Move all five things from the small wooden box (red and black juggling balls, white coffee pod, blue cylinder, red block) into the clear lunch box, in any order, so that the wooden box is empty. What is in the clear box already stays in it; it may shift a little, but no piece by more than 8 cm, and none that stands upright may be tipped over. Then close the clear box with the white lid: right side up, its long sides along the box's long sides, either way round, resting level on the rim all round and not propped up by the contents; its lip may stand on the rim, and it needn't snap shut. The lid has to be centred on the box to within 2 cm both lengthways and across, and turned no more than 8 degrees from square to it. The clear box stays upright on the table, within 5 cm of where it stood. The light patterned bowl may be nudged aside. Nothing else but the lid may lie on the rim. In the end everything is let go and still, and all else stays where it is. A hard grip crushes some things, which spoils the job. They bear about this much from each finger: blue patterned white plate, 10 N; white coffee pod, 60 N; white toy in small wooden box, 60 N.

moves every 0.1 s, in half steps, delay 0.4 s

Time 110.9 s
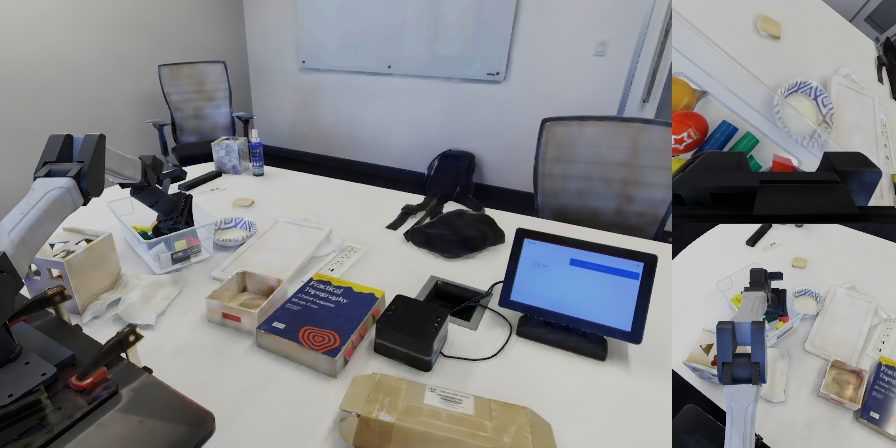C527 R398643519543576548590466473028

R486498522513500498490
R485502516508500500490
R489504509
R494504503
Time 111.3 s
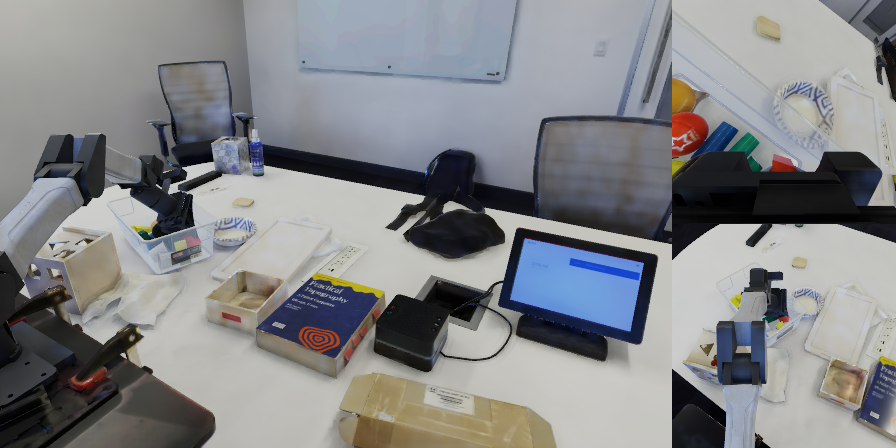C527 R398643520544575549590466472028

hold
R503490506
R503488506
R503490506
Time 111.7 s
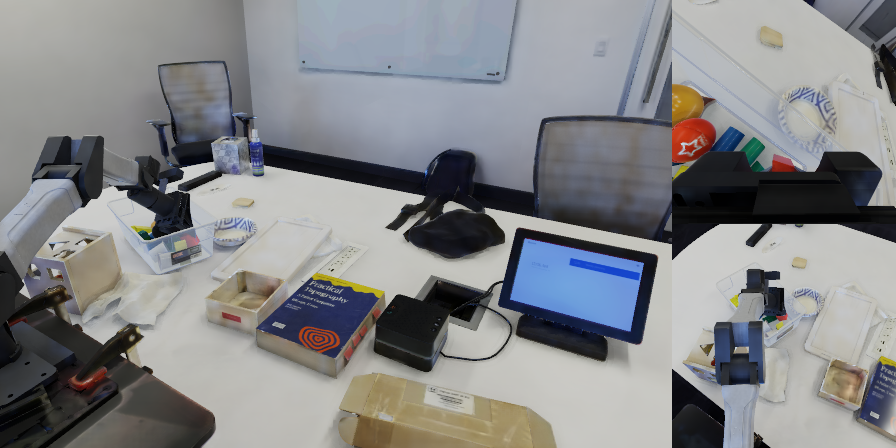C527 R396644521544573552590466472028

R503490503
R503492503
R503496500
R501496499
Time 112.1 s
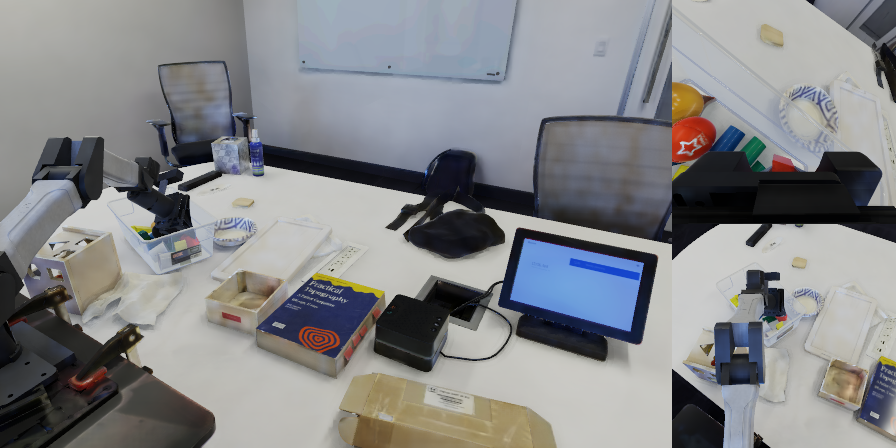C527 R396644522544573552590466471028

R501496499
R501496499
R500496500500500500517
R500496500500500500517
R500496500500500500516
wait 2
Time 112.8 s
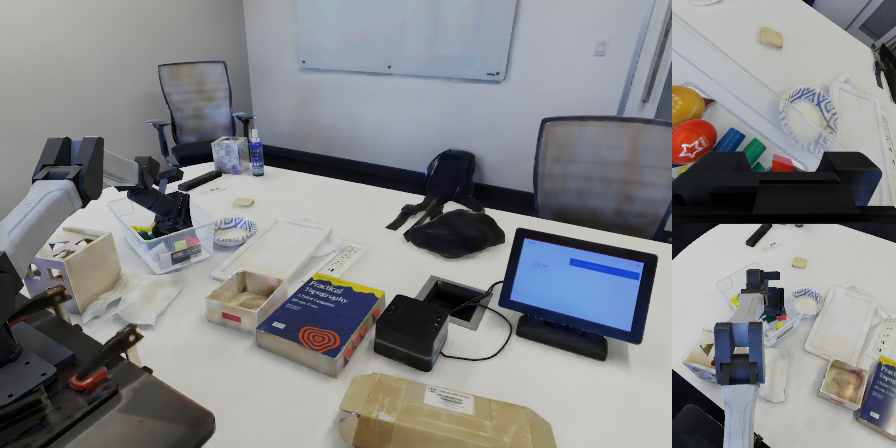C527 R396644522544573553590467471028

hold
hold
hold
R498450496
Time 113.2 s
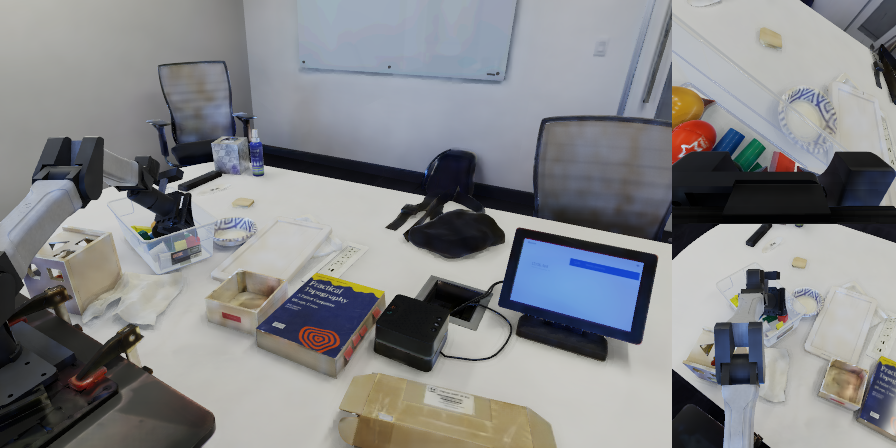C527 R396643522544573553590467471044

R498400493
R499358499503500500500
R498328511510500501500
R512324511511496502500
R524336500507494504500
R549384493507494507500
R575428492509494508500
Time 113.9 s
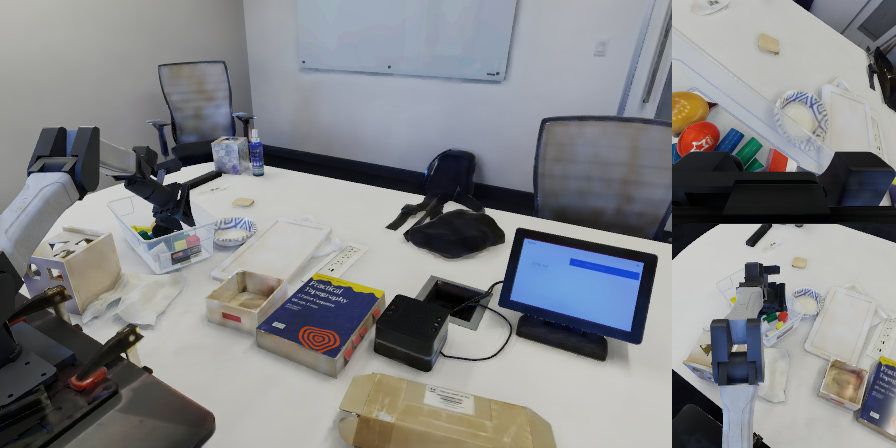C527 R396633522544573552590466471044

R586466488507494507500
R589498497512494508500
R581510509516492509500
R573504520522490509500
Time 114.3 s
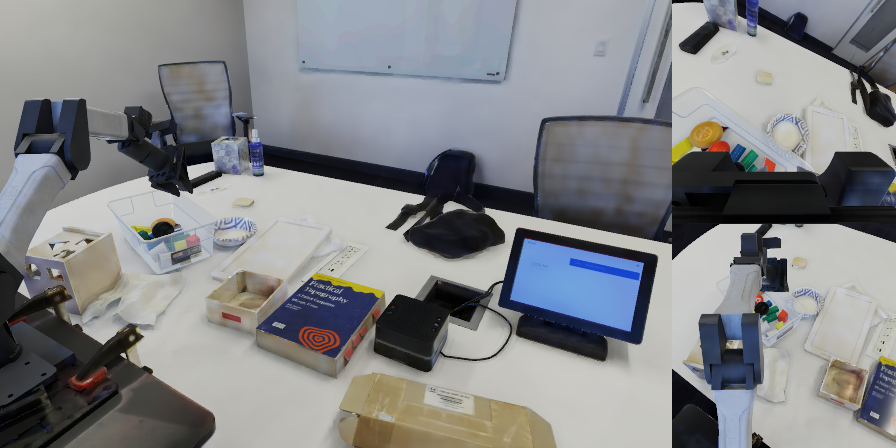C527 R399610524543568559590471468044

R551486527523488507500
R553482531527488506500
R558490531529490507500
R567502528527490508500
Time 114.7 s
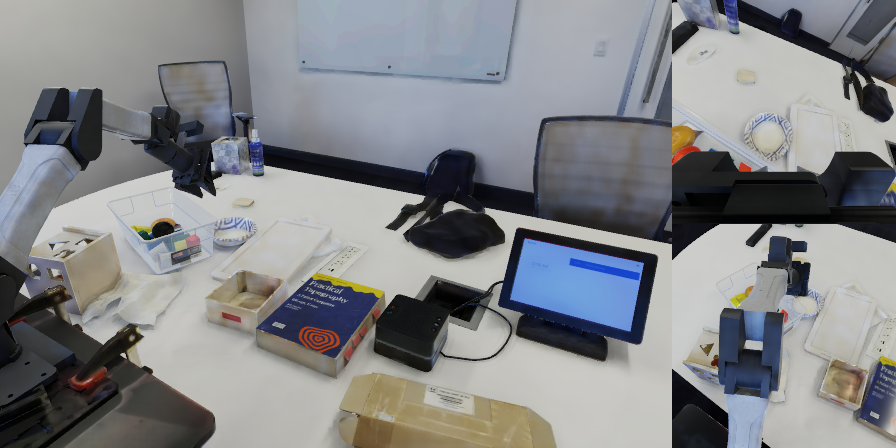C527 R415612521542569558590475465044

R559498524524492506500
R563514522523492504500
R560538517520490507500
R562558515519490509500
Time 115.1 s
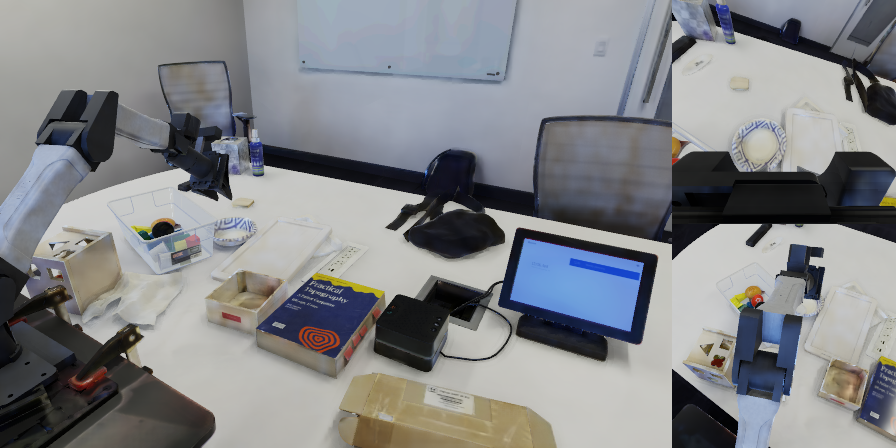C527 R425614522539565565591482463044

R550572507512490508500
R538600502506494505500
R523604504504494504500
R515596511504494504500
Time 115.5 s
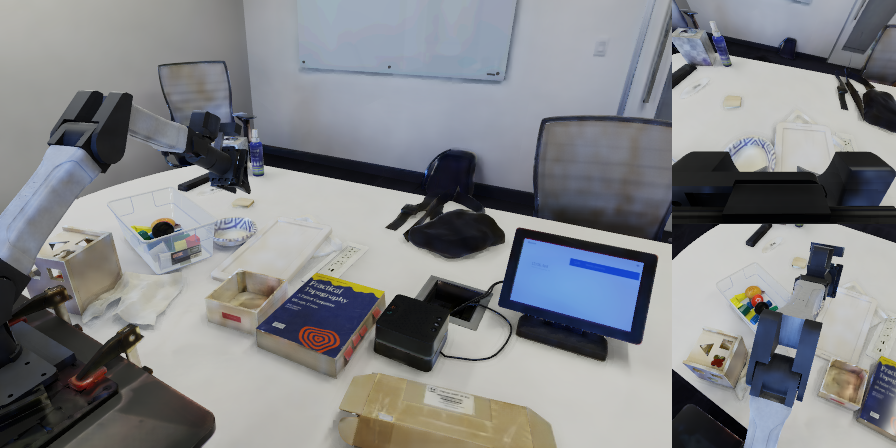C527 R437611526538556573591490460044

R512584511506494503500
R508560512506496503500
R508542515509498502500
R507530517510498501500
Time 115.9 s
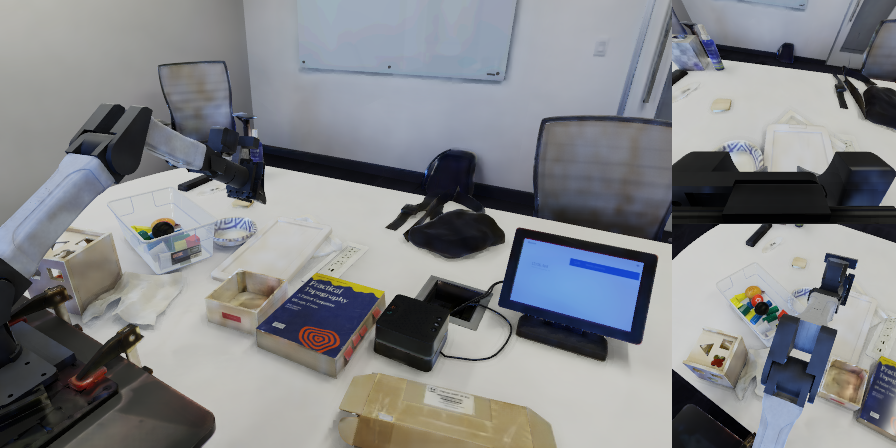C527 R445620525538554575591493459044

R505530515510500501500
R503538511507500501500
R500546508
R499550507
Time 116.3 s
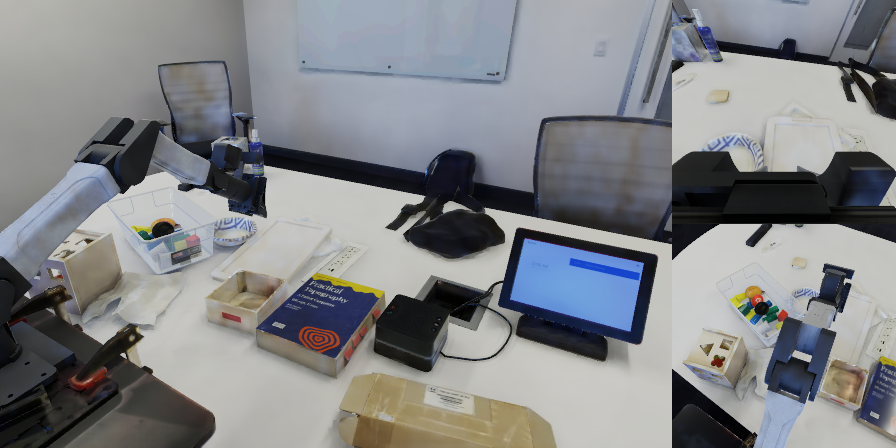C527 R445628526537554575591494459044

R497548506
R497542506
R497534506
R499528504
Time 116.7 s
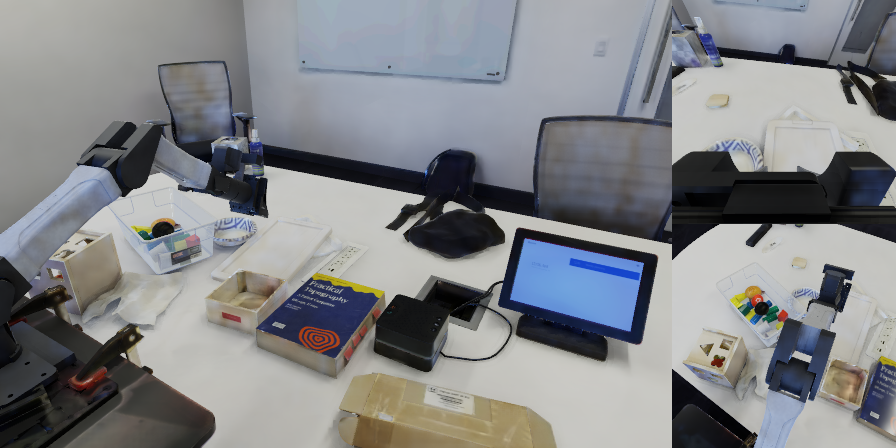C527 R446630527538552577591495459044

R499526504
R499526504
R497526503
R497526500
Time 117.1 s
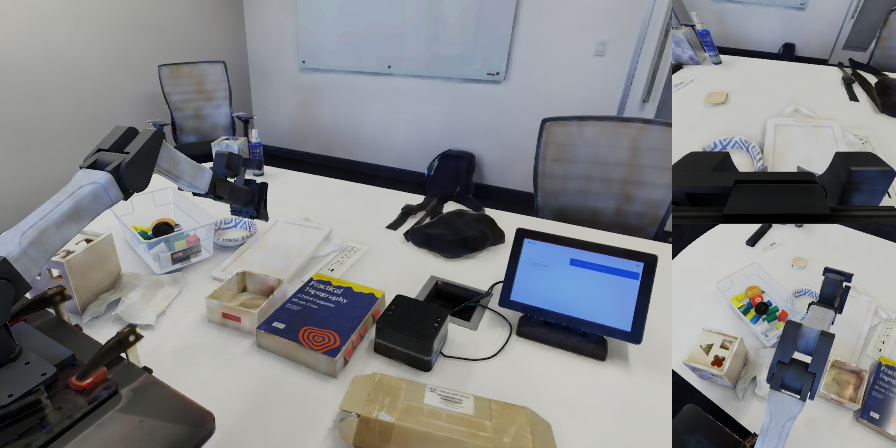C527 R446632527538552577591496459044

R497520497
R499510499
R497498503
R499496504
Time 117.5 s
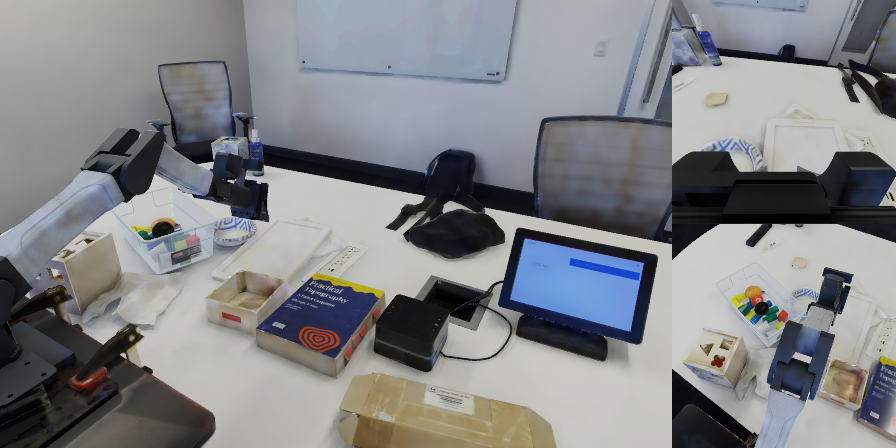C527 R446633528538551577591496458044

R499496501
hold
hold
R501516501500502500500
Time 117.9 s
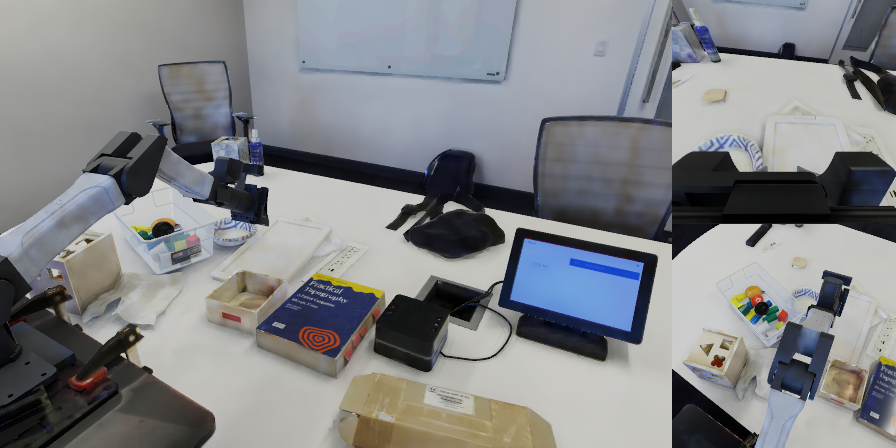C527 R446636528538552577591496458044

R504532501
R506544500
R507550493
R505544491497504500500
R507530495
R510518501
R511512502
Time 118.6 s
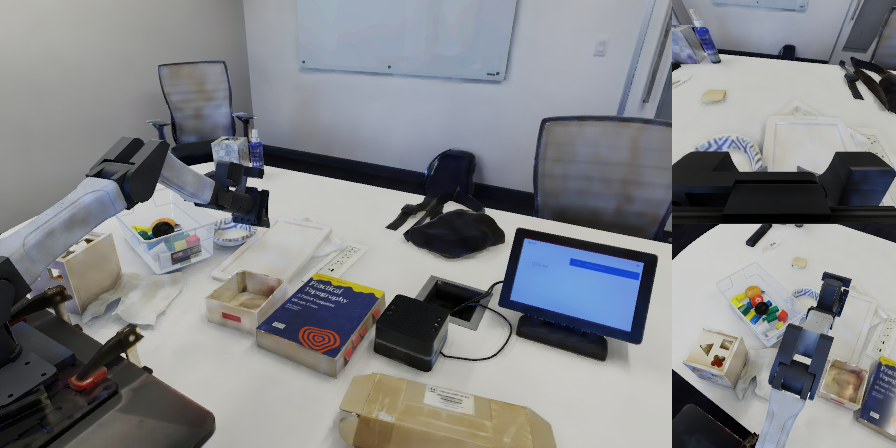C527 R446639529538551578591496459044

R500512503500504500500
R487514502
R479514503496504502500
R479516500494504500500
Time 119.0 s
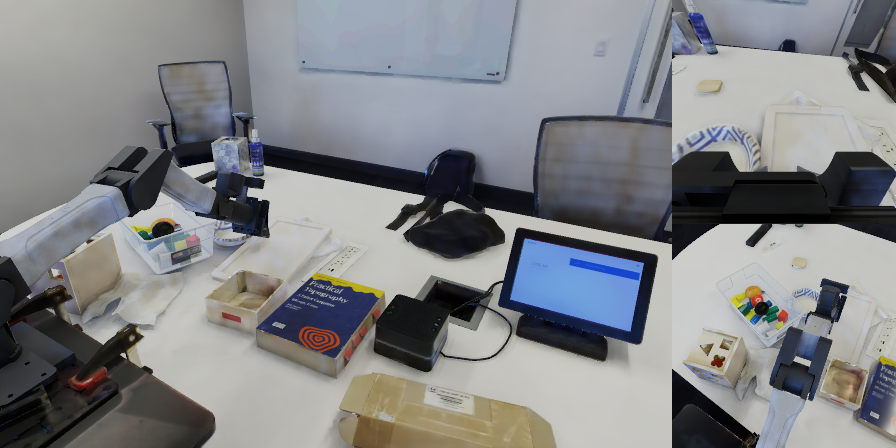C527 R446645528537552577591496458044

R472514504494502500500
R468514506493504499500
R477516501493504499500
R483518495490506499500
